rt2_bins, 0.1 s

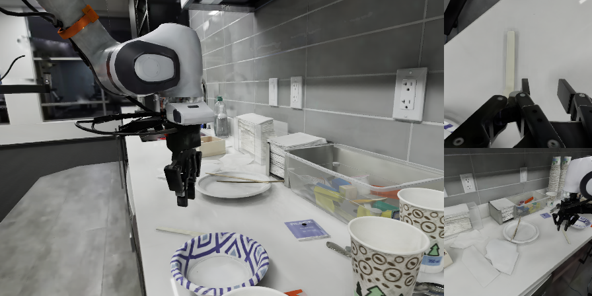R 456 -24 64, -1 2 -100, 85 53 0, 38. Camera 142 -521 302, 63 74 -22, 76 -65 -4

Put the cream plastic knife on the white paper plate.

0 125 127 128 128 128 128 147
